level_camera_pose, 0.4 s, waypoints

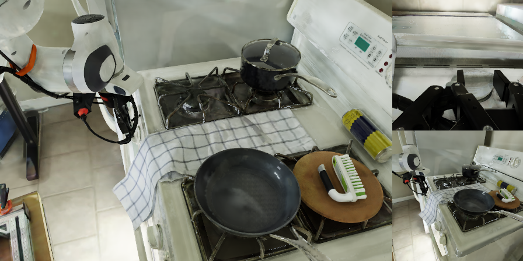R -196 649 690, 10 99 2, -26 0 97, 43. Camera 603, 0 69 73, 100 0 0
R451662423510599502474500597043

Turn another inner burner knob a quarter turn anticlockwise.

R440651414510599502474501597080
